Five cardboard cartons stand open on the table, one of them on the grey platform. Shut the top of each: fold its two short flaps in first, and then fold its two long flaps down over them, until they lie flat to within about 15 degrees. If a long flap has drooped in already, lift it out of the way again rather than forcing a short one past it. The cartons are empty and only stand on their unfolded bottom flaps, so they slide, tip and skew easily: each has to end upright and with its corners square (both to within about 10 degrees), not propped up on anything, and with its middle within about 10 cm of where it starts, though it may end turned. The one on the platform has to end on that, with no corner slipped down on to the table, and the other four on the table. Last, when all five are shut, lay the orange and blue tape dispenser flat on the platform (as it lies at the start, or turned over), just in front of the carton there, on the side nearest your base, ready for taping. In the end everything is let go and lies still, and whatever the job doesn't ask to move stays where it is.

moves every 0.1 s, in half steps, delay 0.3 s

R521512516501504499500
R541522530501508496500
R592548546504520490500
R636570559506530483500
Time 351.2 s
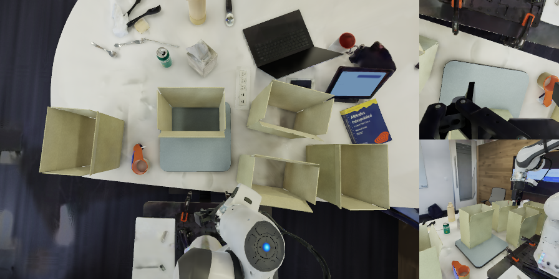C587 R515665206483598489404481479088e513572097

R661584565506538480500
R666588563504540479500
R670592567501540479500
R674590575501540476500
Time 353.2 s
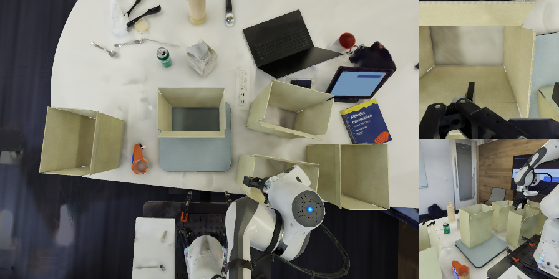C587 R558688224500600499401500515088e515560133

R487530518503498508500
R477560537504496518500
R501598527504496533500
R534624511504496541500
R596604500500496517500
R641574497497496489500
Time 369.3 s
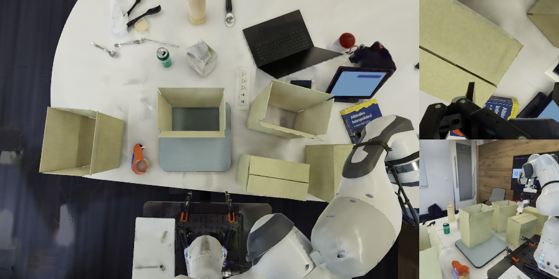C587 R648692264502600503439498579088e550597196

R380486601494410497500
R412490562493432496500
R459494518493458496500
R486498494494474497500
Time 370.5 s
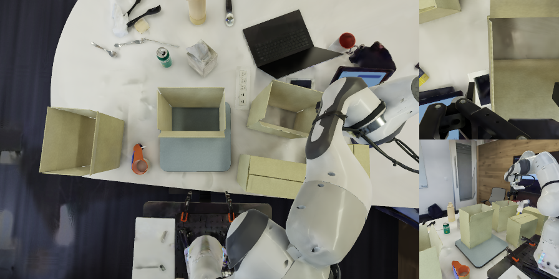C587 R622689288501600502403500525088e542596200

R494498494
R499500496
hold
hold
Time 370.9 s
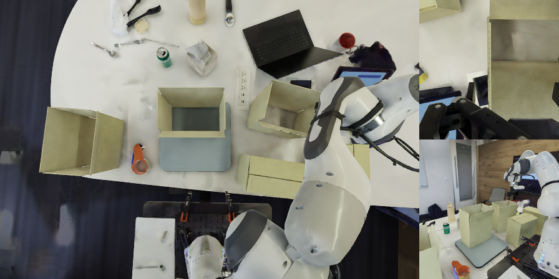C587 R621688288501600501403501524088e541595200

R503502503
R504502504
R503500503
R503500503
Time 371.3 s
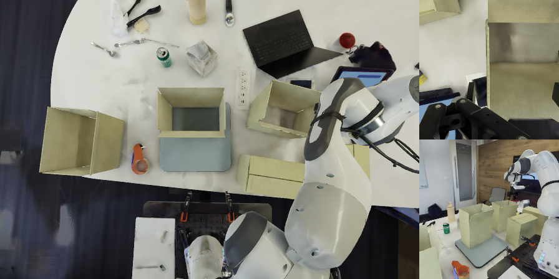C587 R620688287501600501403500524088e541594199

hold
hold
hold
R514532508497498492500
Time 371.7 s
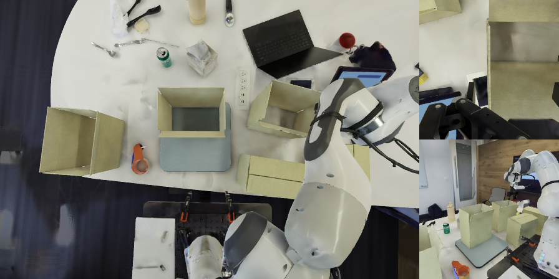C587 R621688288502600502403501524088e541595200

R527564518494498480500
R489598511490498470500
R445622502486502463500
R400600513490504487500
R374566527499504513500
R393560526504504527500
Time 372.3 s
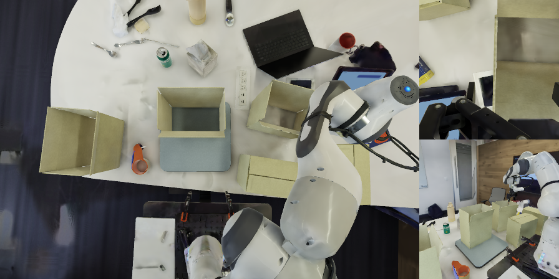C587 R621698289513599499403513521088e538596202

R415574520510508533500
R414522516509508531500
R405464521507506527500
R401388526507502527500
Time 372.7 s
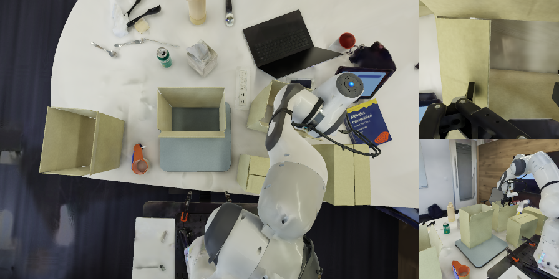C587 R602710293507600498402507521088e532596205

R393328523507502530500
R360358527507504533500
R330412532506506531500
R377510524501506524500
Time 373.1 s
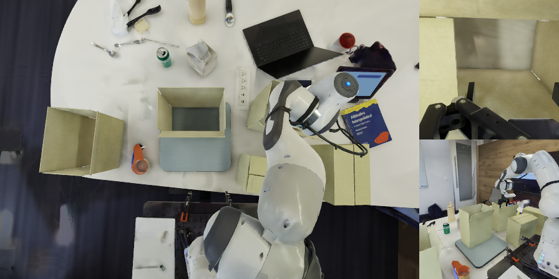C587 R589703297496600501402496520088e531593202

R435586511497506514500
R533600493496508507500
R603584484499508501500
R627572483499506490500
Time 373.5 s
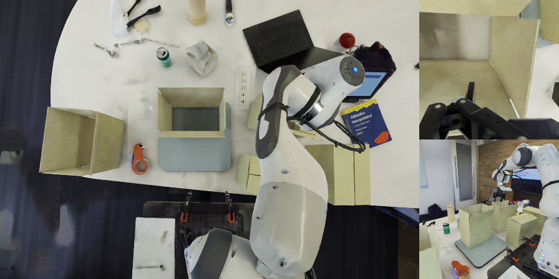C587 R569693301485599504403485519088e528587199

R629562487497504477500
R583570501496502473500
R541580510494500472500
R510530518497500483500
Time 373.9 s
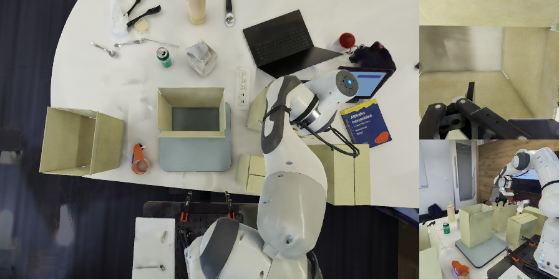C587 R585705295490599502403489523088e531591202

R497478517500502492500
R500422469490504499500
R508386421479506501500
R501370366459508507500
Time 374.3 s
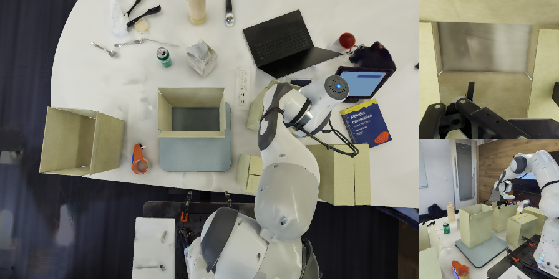C587 R588712296499600501402499520088e530593203

R490370335445508513500
R468412316446508511500
R456456312453506510500
R470528391470506504500
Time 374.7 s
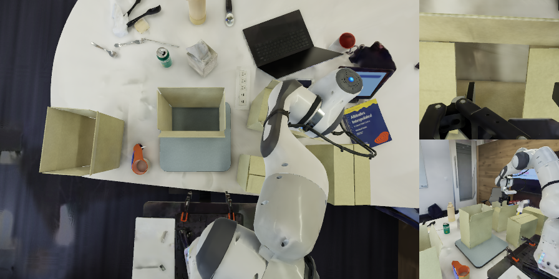C587 R589696282497599485402500520088e528587199

R489580469484506501500
R506568542493506499500
R519544589497506497500
R524528614507506496500
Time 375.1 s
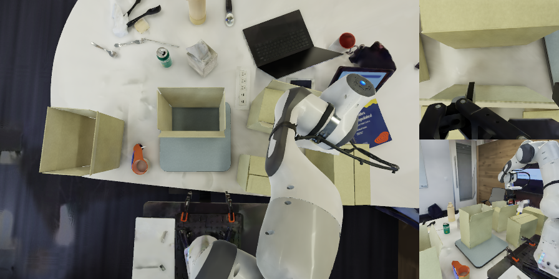C587 R585693263492595468402499521088e527582194

R526522622514506497500
R526538613525508497500
R527558603534508497500
R524574589547508496500
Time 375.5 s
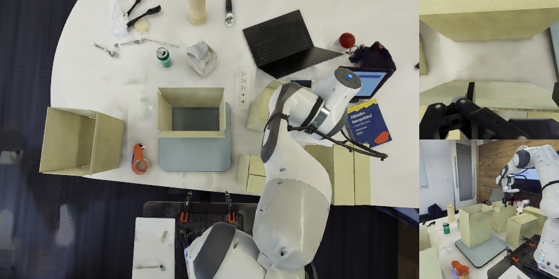C587 R587699274496595470402502519088e528588200

R520580573555506493500
R511560562537504497500
R504534552517504503500
R527464578517504503500
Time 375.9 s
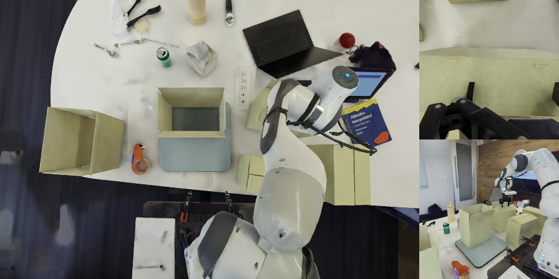C587 R591707288501600491402502521088e530592203

R555410609528504500500
R570362643554504494500
R571336661574502491500
R556404671566500493500
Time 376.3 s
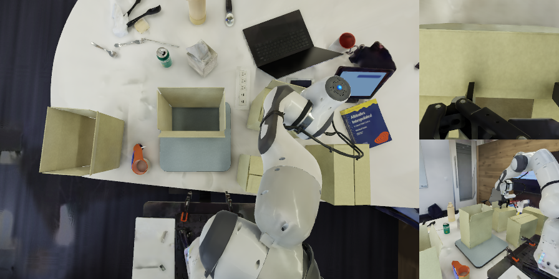C587 R593707296503600502402503522088e531592202

R541478674549500496500
R514558579525500500500
R497612492511500503500
R491600429496502507500
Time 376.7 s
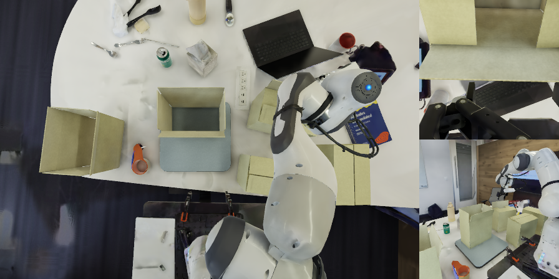C587 R602686319509594534403501523088e533592201

R487558400486502509500
R481540400466502511500
R477544404449500514500
R483556432441502514500
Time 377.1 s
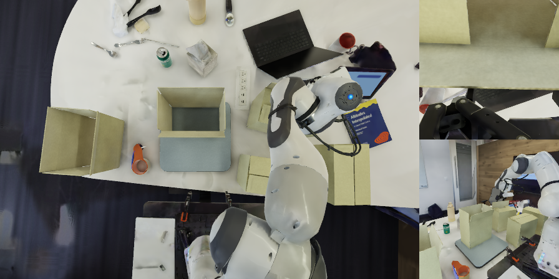C587 R601702315509594534403501523088e535596203

R493566467439504513500
R510552504463506506500
R523542525483506500500
R520502523494506497500
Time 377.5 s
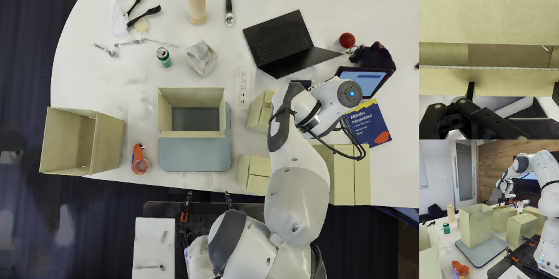C587 R597708302501600509402499520088e534596204

R514458511496506499500
R458418494494502500500
R401392478494498500500
R339388464493492501500
